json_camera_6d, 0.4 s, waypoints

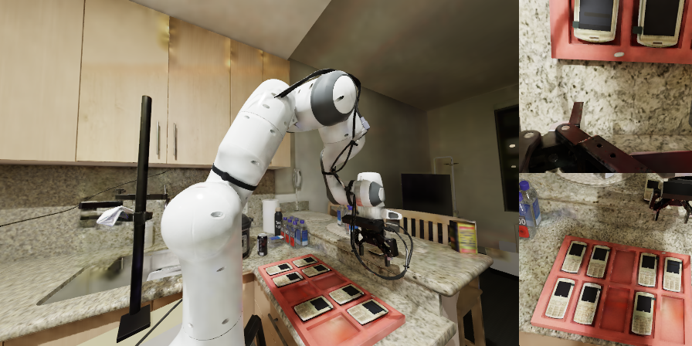R 453 347 575, 1 100 -7, -42 7 90, 86. Camera 467, -1 -100 5
{"arm": {"position": [0.453, 0.347, 0.575], "rotation": [-0.905, -0.023, -0.424, -0.424, 0.065, 0.903], "gripper": 0.086}}

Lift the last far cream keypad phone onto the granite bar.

{"arm": {"position": [0.348, 0.404, 0.493], "rotation": [-0.926, -0.011, -0.378, -0.378, 0.055, 0.924], "gripper": 0.086}}
